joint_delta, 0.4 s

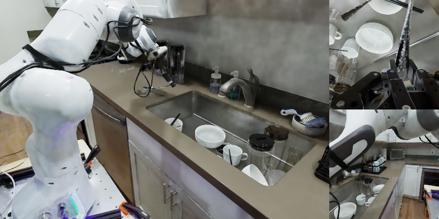R joints 33 54 9 -65 -44 106 100, 660 350 107, 28 -50 -82, 70 69 -18, 21. Camera -27 -498 526, 52 71 -47, 80 -60 -2

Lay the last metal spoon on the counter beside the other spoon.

R519515520538555474573479
